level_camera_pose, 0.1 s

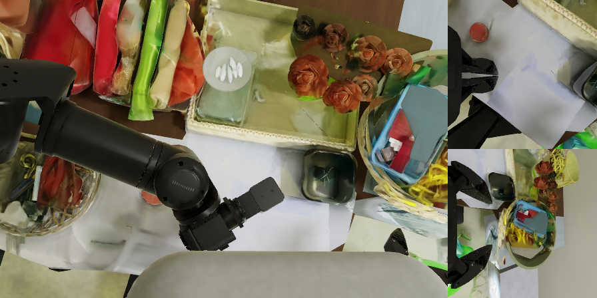R 355 757 -5, 18 75 63, 96 1 -28, 92. L -17 890 9, 3 100 0, 49 -2 -87, 1. Camera 955, 0 98 20, 100 0 0
R589689249518575563596501472092 L496722252503600500549498413001

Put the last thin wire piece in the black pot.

R589689249518575563596501471092 L503720256506600501549498413000
